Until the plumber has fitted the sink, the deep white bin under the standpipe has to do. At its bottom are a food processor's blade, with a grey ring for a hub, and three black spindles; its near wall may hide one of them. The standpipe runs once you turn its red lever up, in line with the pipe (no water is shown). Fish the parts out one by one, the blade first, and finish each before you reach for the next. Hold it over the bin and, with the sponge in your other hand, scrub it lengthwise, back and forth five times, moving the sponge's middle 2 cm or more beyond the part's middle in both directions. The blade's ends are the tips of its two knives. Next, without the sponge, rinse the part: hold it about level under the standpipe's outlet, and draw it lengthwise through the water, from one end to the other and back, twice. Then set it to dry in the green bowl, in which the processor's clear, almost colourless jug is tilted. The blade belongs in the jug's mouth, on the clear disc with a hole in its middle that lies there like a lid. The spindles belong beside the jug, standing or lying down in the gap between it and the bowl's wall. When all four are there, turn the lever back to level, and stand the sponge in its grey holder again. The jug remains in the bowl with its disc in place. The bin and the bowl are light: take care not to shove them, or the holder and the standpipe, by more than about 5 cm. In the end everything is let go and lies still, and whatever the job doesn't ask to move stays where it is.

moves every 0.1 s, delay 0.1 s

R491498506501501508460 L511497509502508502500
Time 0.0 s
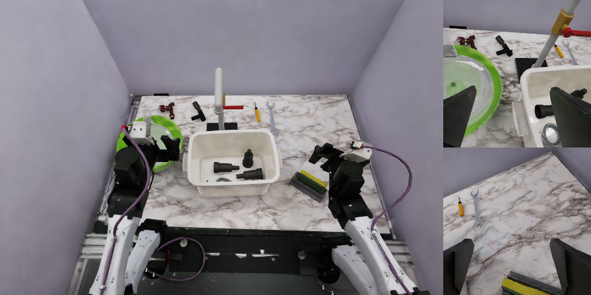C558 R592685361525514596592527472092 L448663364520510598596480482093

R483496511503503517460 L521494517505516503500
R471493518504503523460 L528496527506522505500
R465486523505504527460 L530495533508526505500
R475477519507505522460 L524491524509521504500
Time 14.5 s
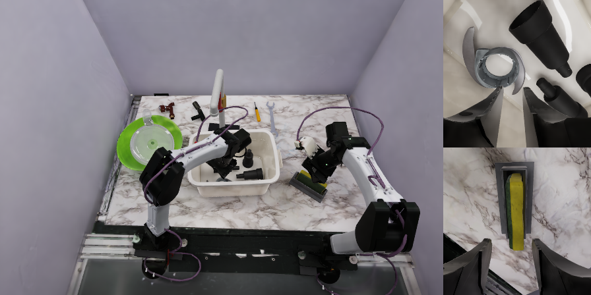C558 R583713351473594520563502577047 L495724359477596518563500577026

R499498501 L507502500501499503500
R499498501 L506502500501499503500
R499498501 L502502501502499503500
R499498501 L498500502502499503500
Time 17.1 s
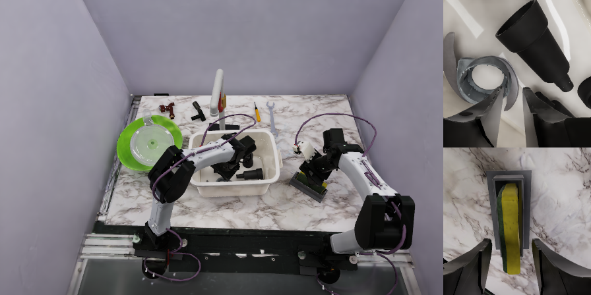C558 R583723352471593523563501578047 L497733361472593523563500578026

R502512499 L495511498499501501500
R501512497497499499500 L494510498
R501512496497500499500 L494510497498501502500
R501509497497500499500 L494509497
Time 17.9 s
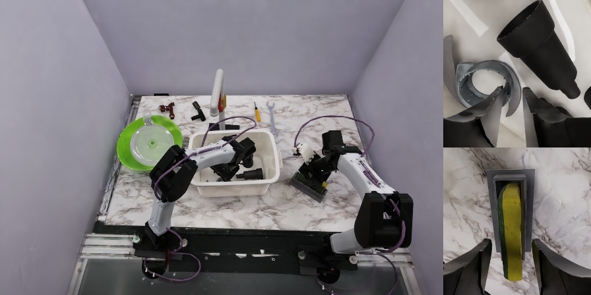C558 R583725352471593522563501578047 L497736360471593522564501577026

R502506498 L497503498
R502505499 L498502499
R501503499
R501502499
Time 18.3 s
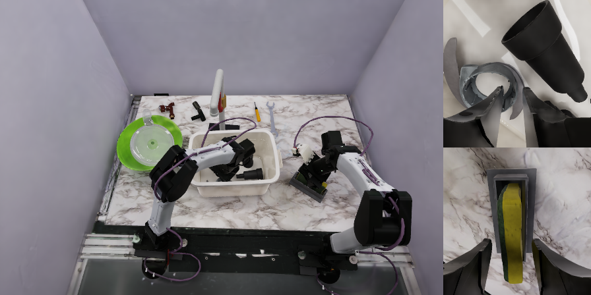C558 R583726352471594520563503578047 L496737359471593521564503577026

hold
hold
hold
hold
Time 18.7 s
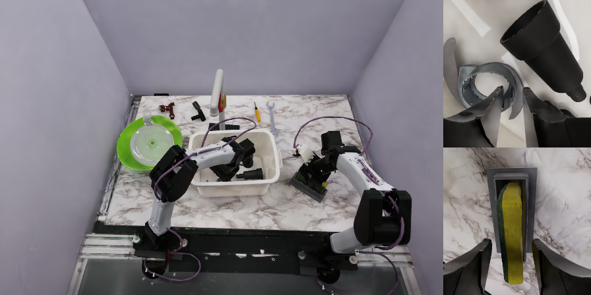C558 R583727352471594520563503577047 L496737360471593521564503576026

hold
hold
R500499500500500500460 L500499500500500500474
R500499500500499501460 L500499501500500500474
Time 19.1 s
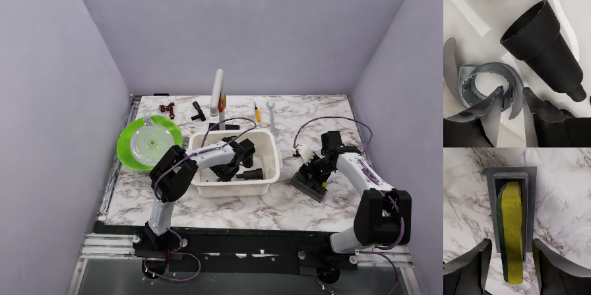C558 R583727352472594520563503577036 L496737360471593521564503576016

R500499500500500501464 L497487497499500501484
R500499500500499501488 L494475493498501503500
R498487494497500501488 L499458497501507503500
R497475488494500502488 L506441503504512501500
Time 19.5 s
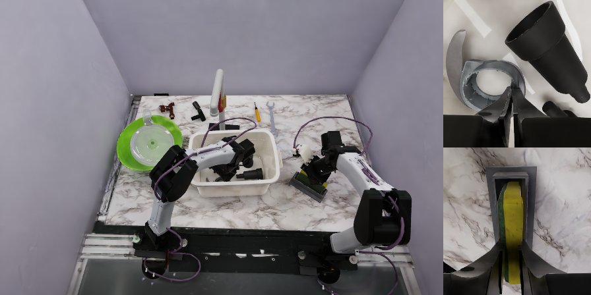C558 R583727351472594520563503578013 L495736359469593520565505576004

R493457490495503507490 L516433512509519498497
R488441497498506512490 L521431514511524497497
R483435504502510518490 L522438511511528498497
R479436505502514523490 L523446509510529499497
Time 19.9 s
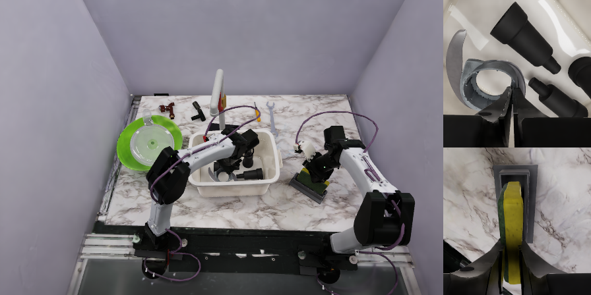C558 R582718351468593517564508577013 L499721363475592530575499566004

R477443504501516526490 L522451508510529500497
R475447504500516528490 L523451507510529499497
R475449505500516529490 L524450507511529498497
R474447507501515529490 L525448506512529497497
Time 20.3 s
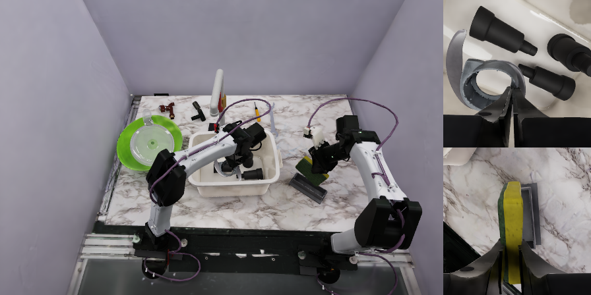C558 R579704354453585525571520567013 L505712365483590540590497544004

R473447508500515529490 L526446505513529496497
R471447507500514530490 L527444506514529495497
R470447508500513531490 L528442504515529494497
R470447509500512531490 L528441502515528493497
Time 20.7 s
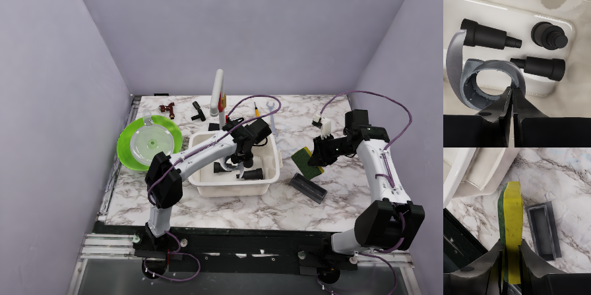C558 R573694356439573531574537556013 L510704366494588547598497519004

R469447514501511531490 L528440497515528492497
R468446516502509531490 L529439494515528492497
R467448517502507531490 L530440489515529491497
R465450516501505531490 L531441485514529490497
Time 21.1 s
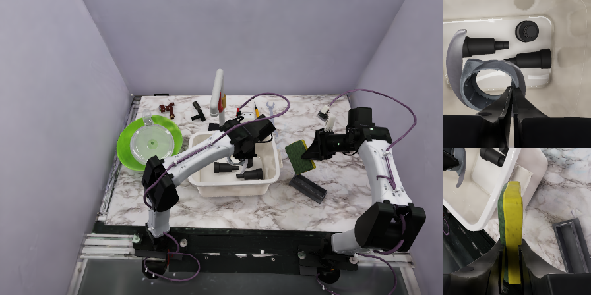C558 R566684360426555538567559545013 L516693365508583555599496491004

R464459513500503531490 L531444480513529490497
R461468509498500530490 L531445476513528489497
R462479505497497528490 L531446474512527488497
R465483506497496525490 L531447472511526487497
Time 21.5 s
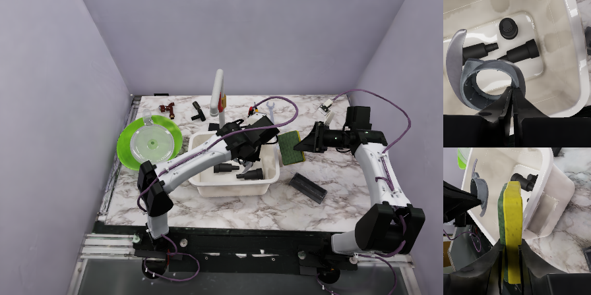C558 R557680364416537540552576538013 L521685358523579557594497466004

R469486505499495522490 L525455480509519488497
R471489503499494520490 L520463488507512488497
R473492501499493519490 L516468495506507489497
R475494500499493518490 L514470498505505489497
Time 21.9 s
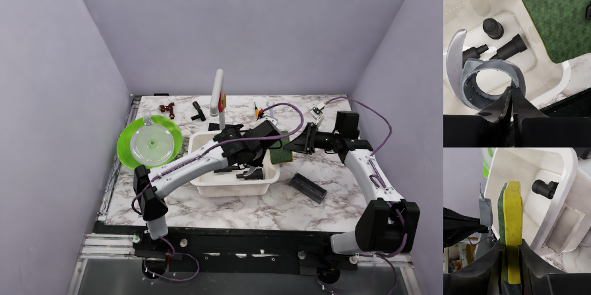C558 R550682365411526537539585535013 L524681354531577556589498454004

R477497499498492516490 L514470498505504488497
R478499498498492515490 L514470498504504488497
R483496498500493511490 L513472497504503489497
R485496496500494509490 L509477498503502491497
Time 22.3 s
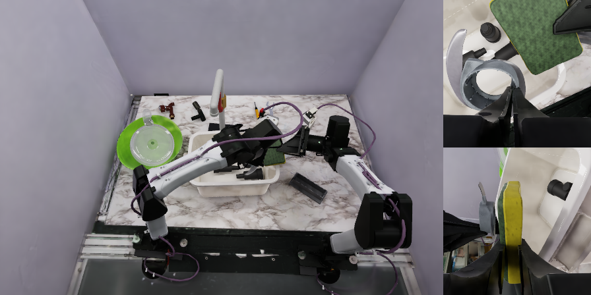C558 R544685365407515533526592531013 L526678354535575556587495452004

R488495496500495508490 L505488498502501495497
R488498495499495507490 L502499500
R489501494498495506490 L501505501
R489498494498495505490 L500507501
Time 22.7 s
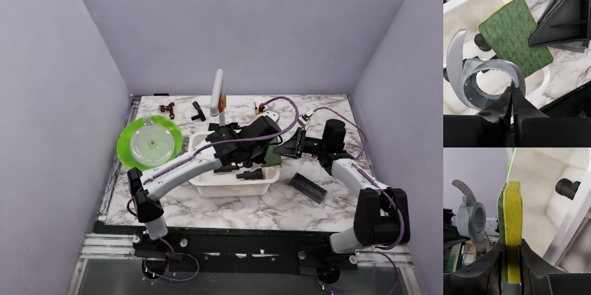C558 R542686364405510530519594529013 L528672353542570558586490450004

R489495492499495504490 L500507500
R489493491499495503490 L500507500
R489494490499495503490 L500507501
R491495492499496502490 L500507500
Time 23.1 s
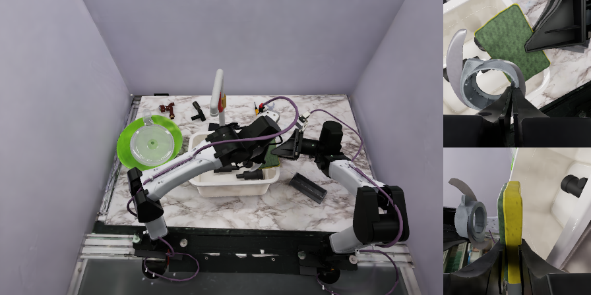C558 R540687363404508528516595527013 L528672353542570558586490450004

R493495493500497502490 L500506500
R495494495501497501490 L500506500
R496494496 L500506500
R496494496 L500506500
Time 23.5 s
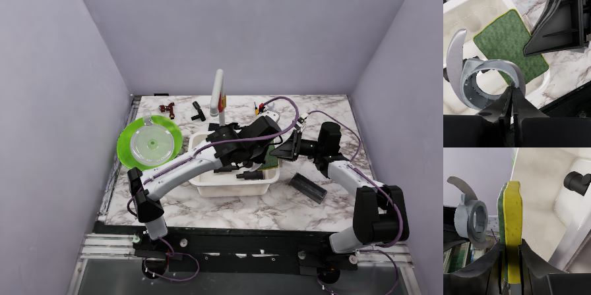C558 R539687362404508527515595526013 L528672353542570558586490450004

R496494496 L499504500
R497494496 L499502500
R498494498 L499502500
R499494499 L499502500
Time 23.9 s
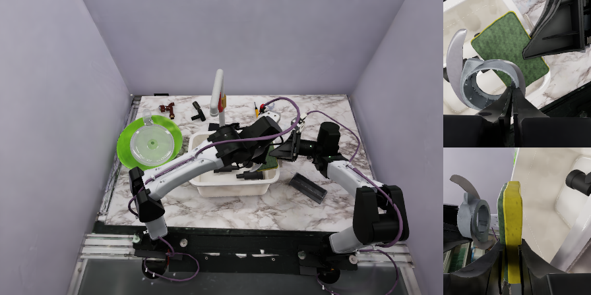C558 R538687362404508525515595526013 L528673353541571558586490450004

R500495500
R500495500 L499501500
R500495501 L499502500
R500495501 L499501500
R500496501
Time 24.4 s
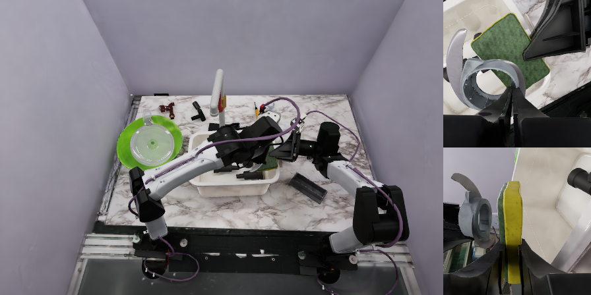C558 R538686361403508524514596526013 L528673353541571557586490450004

R500497502
R500497502
R500498502
R500499501
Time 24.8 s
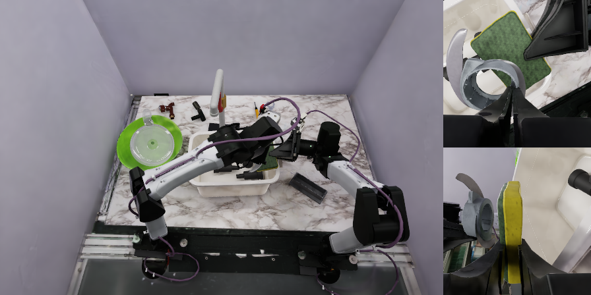C558 R538686361403507524514595527013 L528673353541571557586491450004

hold
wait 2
R496493497500500503490
R493486494500499505490
R494486479499499504490
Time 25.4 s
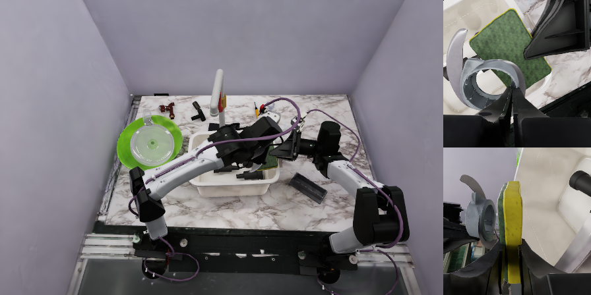C558 R537683361403505524512595528013 L528673353541571557586491450004

R497491464497500503490
R500500467496501501490
R500507462494500501490
R499510456493497501490 L499499504
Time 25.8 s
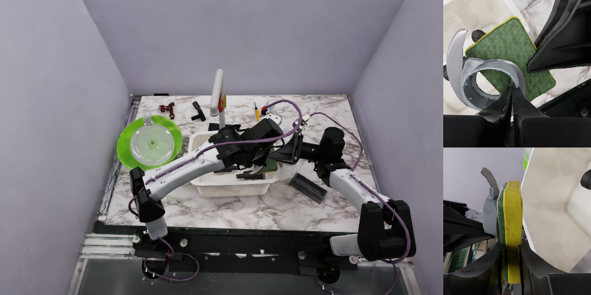C558 R536680356404504528512595529013 L528674351541572556585491449004

R498510458493495501490 L498499505
R496501481497493501490 L498499505
R495494507499492502490 L498499505
R494495511499492502490 L498499505
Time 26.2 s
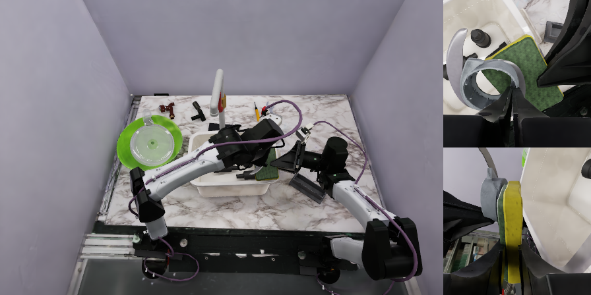C558 R537682350405505530513596526013 L528674352541572556586491449004

R495490522502492501490 L500499503
R496487529504495501490 L502500497
R496483540506495501490 L503501494
R497485535506498501490 L503503490497504500497
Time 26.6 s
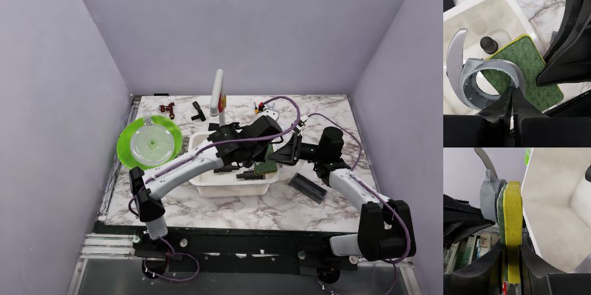C558 R535680357403504522509596526013 L527672357538568563589493454004

R498483539508500500490 L503506486495505501497
R499481543509502500490 L504508481493507501497
R500482538508502500490 L504509481493507501497
R501492512503503500490 L504511481492507502497
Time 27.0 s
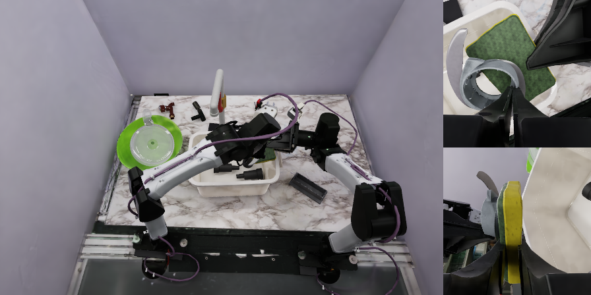C558 R534676368402502520509594534013 L526670358538566565589493455004

R503504483497503500490 L504511481492507502497
R504506478496503500490 L504511481492507502497
R504510468495503500490 L504509484494505502497
R504511462495501501490 L503505491497503501497
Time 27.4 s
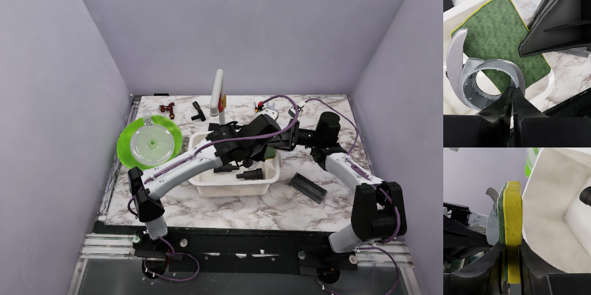C558 R535677365403503523510594532013 L527672355540570559587491451004

R504514453493501501490 L502503496
R503511459495499501490 L502500503
R501511457495497502490 L502497510504497498497
R500512452494495502490 L501496514505496498497
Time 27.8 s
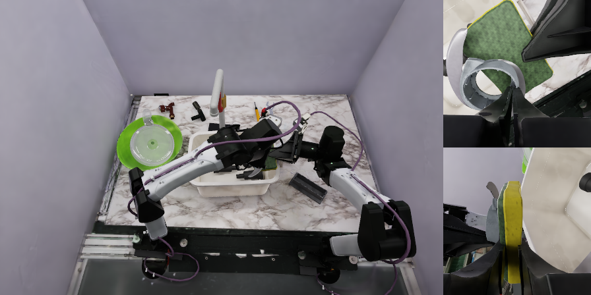C558 R536680357405504530513595528013 L528674349542574552584490447004

R499512455494494502490 L501496514505496498497
R498502479498492502490 L501495514505496498497
R496494507501492501490 L500495513504496498497
R495494511500491501490 L499497511504497499497
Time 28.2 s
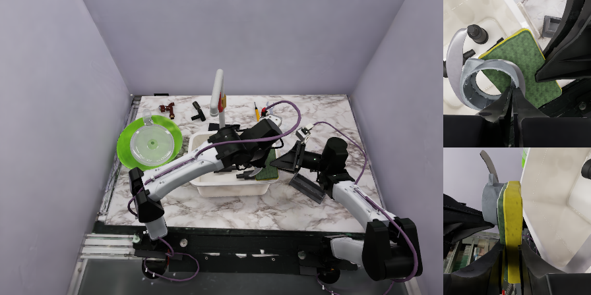C558 R537682350405505531513596525013 L528674351542572555585490448004

R495491521502491501490 L500498506
R495489526504492501490 L501501498
R495487534505493501490 L502503493498503501497
R497488531505495500490 L502505489496504501497
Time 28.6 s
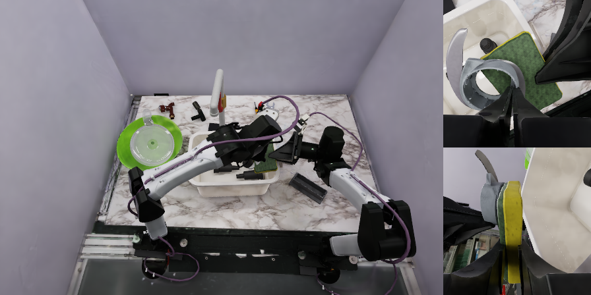C558 R536679357403504526511596527013 L527672356540568562588492453004

R497485534507498500490 L502507486494504502497
R498483537508498500490 L501508485494504502497
R499486533506499500490 L500509486494504503497
R500493508502501501490 L500509485494504503497
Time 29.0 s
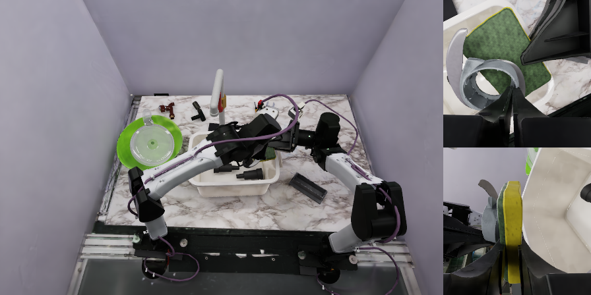C558 R534676369402502521509594533013 L528671357540567563588491453004

R502503481498502501490 L500509485494504503497
R503506475497502501490 L499508487495504503497
R503507467496502500490 L499505493497502502497
R503508463496501501490 L498500502
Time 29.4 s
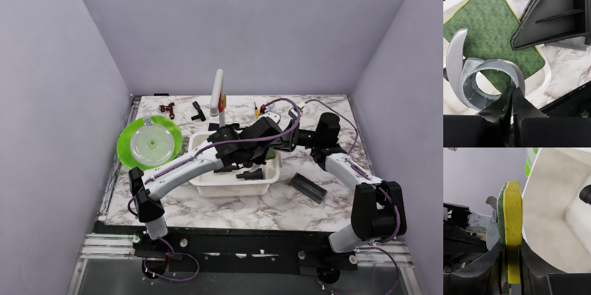C558 R535677365403503523510594531013 L528673352542571556585491449004

R503512454494501501490 L498499507501497500497
R502510457495499501490 L498496510503496499497
R501510453494496502490 L499493516506495499497
R500511447494493502490 L498491520508494498497
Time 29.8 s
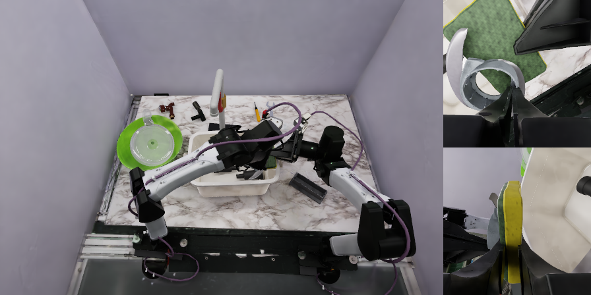C558 R536680357406505533514595528013 L528675347543575550583488446004

R499510450494491502490 L498491520508494498497
R497500476498490502490 L499490521508494498497
R495493504500489502490 L499490519508495498497
R494493509501489502490 L498492518507495498497
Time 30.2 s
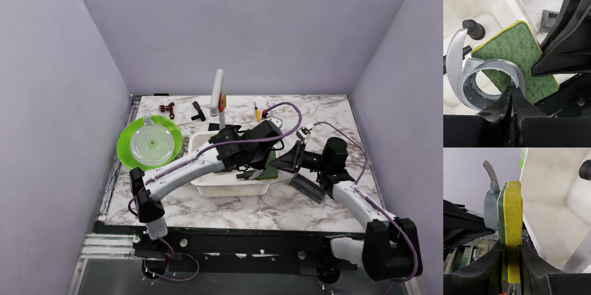C558 R537682350406505533514596524013 L528675349542575551584489447004

R494488519503490502490 L499492513505497498497
R495487524505491501490 L501495504
R495484532506492501490 L501497498
R496486528506493501490 L502500492499503500497
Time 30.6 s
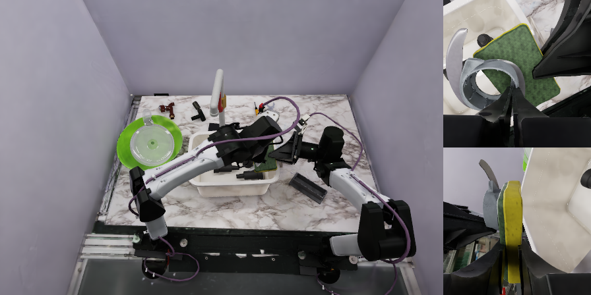C558 R536680358404504527512596526013 L527673356539569561588492453004

R497485531506496501490 L503503486496505500497
R498483536507498501490 L502505482494506501497
R498484533507499500490 L502506481493506501497
R500492509503501500490 L501508480492506502497
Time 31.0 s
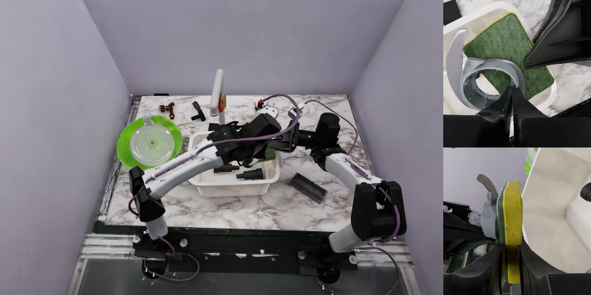C558 R535676369402502521509594533013 L527671359539566565588493454004

R502502481498502500490 L501509480492506502497
R502505476496502501490 L501508480492505502497
R503508466495502501490 L500506485494504501497
R503508462495501501490 L499502494
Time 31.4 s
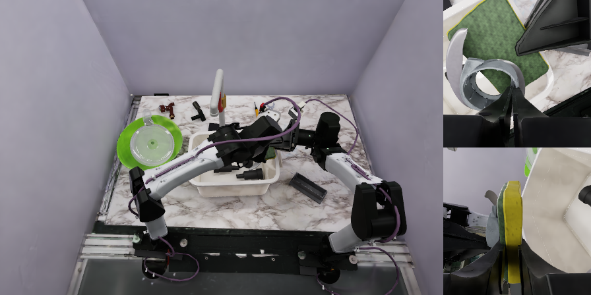C558 R535677365403503523510594532013 L528673354540570559586492450004

R503511454494501501490
R502507459496499501490 L499496506502497499497
R501508455496497502490 L499493512505496498497
R500510450495494502490 L498492517506495498497
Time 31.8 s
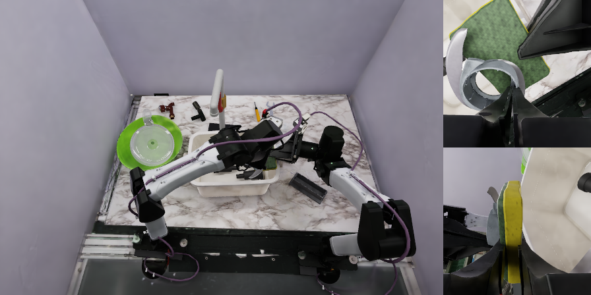C558 R536680357405505531514595527013 L528675348542575551584489446004

R499510453494493502490 L498492517507495498497
R497500478498491502490 L499491518507495498497
R495492505501490502490 L499491517507495498497
R494492510501490502490 L498492516506496498497
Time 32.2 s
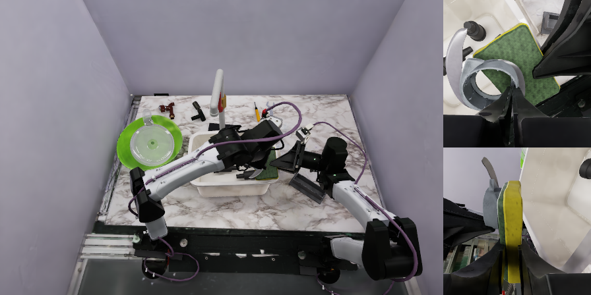C558 R537682350406505532514596524013 L528675349542574552584489447004

R494489520503490502490 L499494510504498499497
R495487524505492501490 L501497502
R495485533506492501490 L502499496
R496486529506495501490 L502502491498503500497
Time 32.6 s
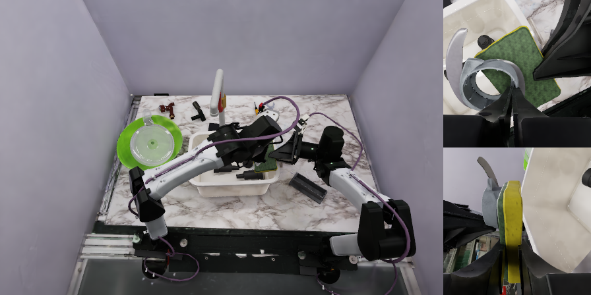C558 R536679359403504525511596527013 L527672357539568562588492453004

R497486533507497501490 L503505486495504501497
R498484537507499500490 L502508484494505502497
R498485533507499500490 L502509485494504502497
R500494508502501500490 L501509486494504502497
